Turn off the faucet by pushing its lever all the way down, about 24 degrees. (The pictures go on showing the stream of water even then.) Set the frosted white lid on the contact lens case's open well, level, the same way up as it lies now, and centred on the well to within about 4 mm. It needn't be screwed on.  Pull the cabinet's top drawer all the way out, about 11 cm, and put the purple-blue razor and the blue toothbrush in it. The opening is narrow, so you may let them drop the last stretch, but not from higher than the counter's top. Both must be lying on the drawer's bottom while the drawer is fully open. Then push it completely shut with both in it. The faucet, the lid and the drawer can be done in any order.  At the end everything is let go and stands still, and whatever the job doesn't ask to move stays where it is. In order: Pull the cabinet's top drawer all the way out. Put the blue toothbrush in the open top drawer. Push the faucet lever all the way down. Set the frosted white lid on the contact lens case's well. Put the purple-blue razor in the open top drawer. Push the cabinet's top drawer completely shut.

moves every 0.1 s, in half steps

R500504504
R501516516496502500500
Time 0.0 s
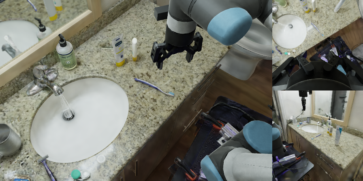C555 R529655381500600502595499530085

R505534537488504501500
R511558562481506502500
R520584586473510505500
R533608610465512508500
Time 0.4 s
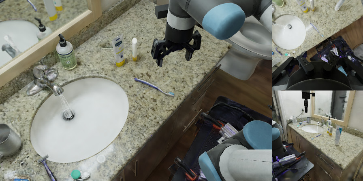C555 R530661388499600495596502528085

R549628628460516515500
R567646641455520521500
R590660649453524529500
R610672652456528539500
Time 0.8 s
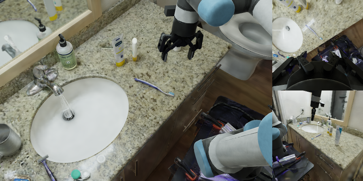C555 R537677405491597478597514519085

R592634615465524532500
R610640610469526539500
R627644603472532546500
R649656602476538557500
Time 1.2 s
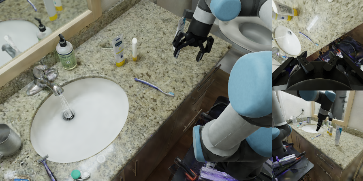C555 R550694420472590467595531505085

R671664597481546564500
R635626569489538552500
R643624557495542555500
R648620546501546555500
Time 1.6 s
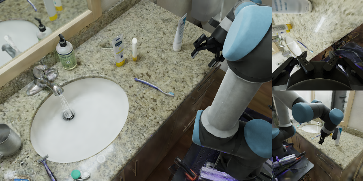C555 R568711430446579469584552487085

R660624539508552559500
R669624530515558562500
R667616520521562558500
R659606509526562554500
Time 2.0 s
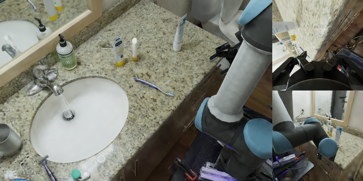C555 R588726435424563487564572473085

R645592501527560546500
R628578495526556539500
R607562492525550531500
R586548491520540523500
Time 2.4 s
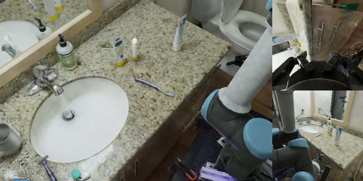C555 R604735435414549513544584469085

R559534492517530516500
R536522493510520511500
R520512494506512507500
R509508495503506503500
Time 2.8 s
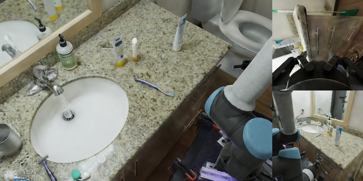C555 R610738435414544524536588469085

R502504496
hold
R496502498
hold
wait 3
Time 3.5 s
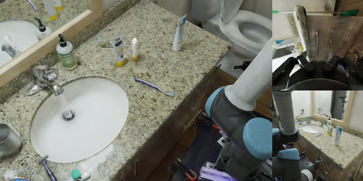C555 R610739434413543525535588469085

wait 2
R494508504500502500500
R487516509501504498500
R480524515503506497500
R475530517503508497500
R472532518503508497500
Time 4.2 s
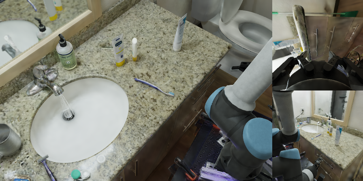C555 R608741436414544527536588470085

R471534520503510497500
R471534520503510497500
R471536520503510497500
R471536520503510497500
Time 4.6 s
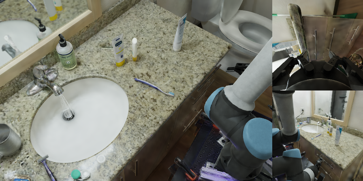C555 R605745438416544531535588470085

R469536519503510497500
R469534519503510497500
R469534519503510497500
R471534520503510497500
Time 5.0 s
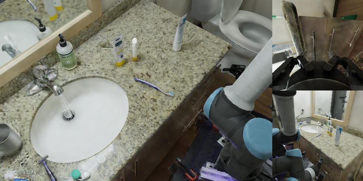C555 R601750440418545536535589470085

R470534521503510497500
R470534521503510497500
R470534521503510497500
R469534519503510497500
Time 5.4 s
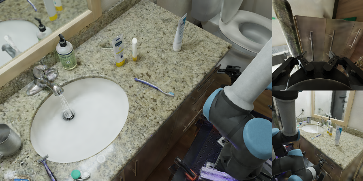C555 R598754443420545540535589470085

R469534519503510497500
R468532521502506496500
R468530522
R469524523
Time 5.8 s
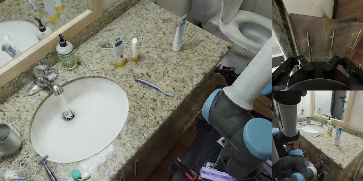C555 R594758445422546543536588470085

R473520521
R480518515
R488516512497500497500
R498514504494500493500
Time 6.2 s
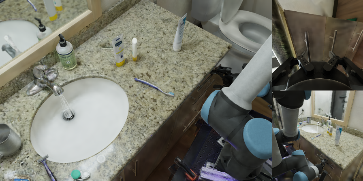C555 R592760447423547543536588469085

R505512498490500489500
R517508488484500482500
R524506480480500477500
R527502479480500477500
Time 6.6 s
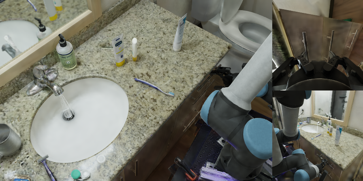C555 R593761446426553540541584465085

R531500475480500476500
R535500472482500476500
R538500469482500476500
R541500468480500476500
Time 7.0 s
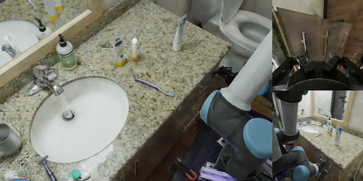C555 R596761443431563536549577459085

R534500474484500482500
R534500474484500482500
R535498472485500484500
R537498468486500483500
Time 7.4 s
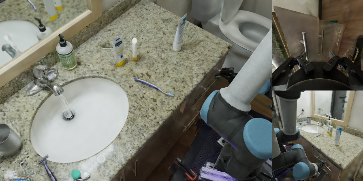C555 R600761440436570532554570454085

R539498467484502482500
R539498467484502482500
R539498467486502483500
R538498469487500485500
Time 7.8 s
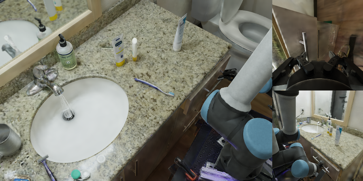C555 R604761436441576528559564450085

R536498470489500486500
R532498473490500489500
R531498475490500489500
R528498478491500491500
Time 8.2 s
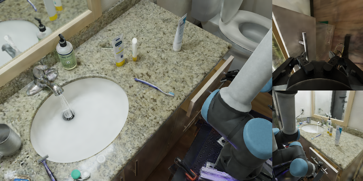C555 R608761433445580524562559448085

R525498479491500491500
R521498483493500492500
R520498485494500493500
R517498486496500494500
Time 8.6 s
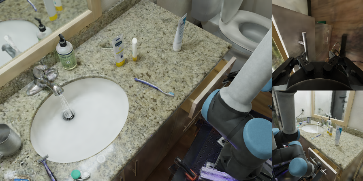C555 R610761431447582522563555446085

R517498488495500496500
R517498488
R516498490
R516498490497500497500
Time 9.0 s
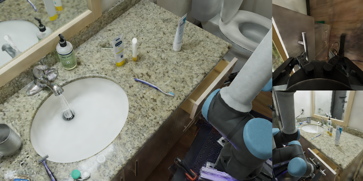C555 R612761430448583521564554445085

R513498491
R512498492
R512498492497500497500
R511498494
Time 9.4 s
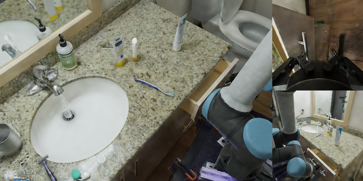C555 R613761429449583520564553445085

R511498494
R511498494
R511498494497500497500
R511498494
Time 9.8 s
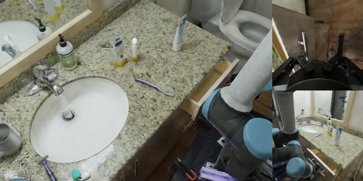C555 R614760428449584520565552444085

R511498494
R511498494
R511498494500500496500
R511498494
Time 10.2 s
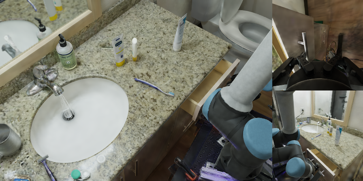C555 R615760427450584519565551444085

R511498496
R508498497
R508498497
R505498498
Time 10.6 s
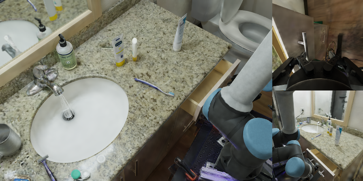C555 R615760427450585519565551444085

R505498498
R504500500
hold
hold
